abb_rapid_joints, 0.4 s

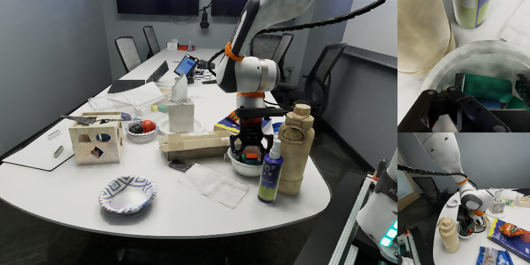R joints 18 26 -28 -136 34 127 7, 371 -25 39, -37 33 -87, 72 69 -4, 68. Camera 71 567 467, 60 -66 -44, -73 -68 3
MoveAbsJ [18.0,26.0,-27.7,-135.5,34.4,126.7,6.8], vmax, fine, tool0;
g_MoveTo 68.4;

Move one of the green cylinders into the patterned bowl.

MoveAbsJ [18.0,26.1,-27.5,-136.1,34.7,128.1,6.3], vmax, fine, tool0;
